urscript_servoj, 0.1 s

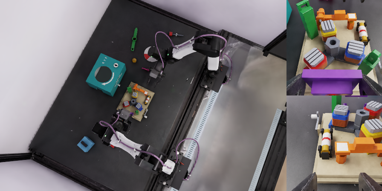R joints 14 107 44 6 -64 -55, 299 -76 61, 2 93 -37, 100 -1 3, 40. L joints -2 111 75 -51 57 88, 350 147 106, -1 -84 -54, -100 2 0, 53. Camera 192 275 1369, 9 -20 -98, -90 -43 0
servoj([0.2462, 1.8595, 0.7715, 0.1092, -1.1189, -0.9644]) # right
rq_move(136) # right
servoj([-0.0375, 1.9419, 1.3113, -0.8959, 0.9924, 1.5276]) # left
rq_move(98) # left

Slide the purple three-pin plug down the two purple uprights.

rq_move(138) # right
servoj([-0.0427, 1.9666, 1.2959, -0.8580, 1.0427, 1.5276]) # left
rq_move(220) # left
